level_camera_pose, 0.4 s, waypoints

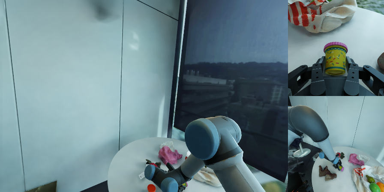R 295 680 690, 79 53 30, 35 0 -94, 41. Camera 707, 1 14 99, 100 -7 0
R574670423579553530535500406041

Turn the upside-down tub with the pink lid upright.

R574671422579553530535500406000
